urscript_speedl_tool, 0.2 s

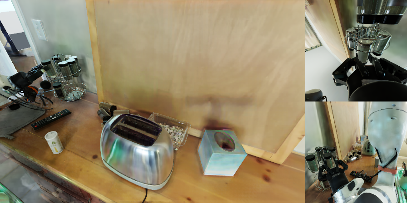R -533 320 741, 81 -42 41, -44 2 90, 42. Camera 536, 3 57 82, 100 -5 0

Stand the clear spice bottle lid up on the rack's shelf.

speedl(in_tool([0.031, 0.000, -0.011, 0.00, 0.00, 0.00]), a=5)
rq_move(247)
